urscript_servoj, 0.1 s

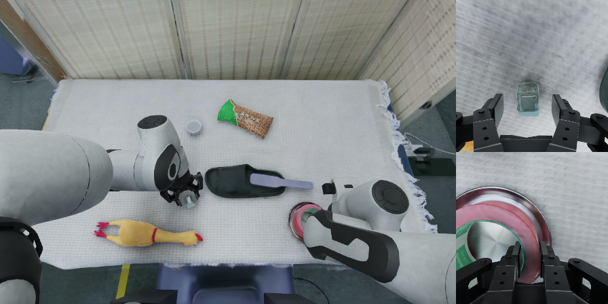R joints -11 -4 -3 -170 -1 167 -62, 314 -324 47, 1 0 -100, 8 -100 0, 17. L joints 10 16 -23 -142 -11 139 -74, 373 117 31, -34 -16 -93, 43 -90 0, 50. Camera 194 -10 832, 40 0 -92, 3 -100 1
servoj([-0.1894, -0.0630, -0.0494, -2.9670, -0.0236, 2.9144, -1.0764]) # right
rq_move(205) # right
servoj([0.1788, 0.2810, -0.4020, -2.4858, -0.1892, 2.4334, -1.2972]) # left
rq_move(106) # left

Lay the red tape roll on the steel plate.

servoj([-0.1894, -0.0646, -0.0494, -2.9679, -0.0236, 2.9144, -1.0764]) # right
rq_move(243) # right
rq_move(118) # left
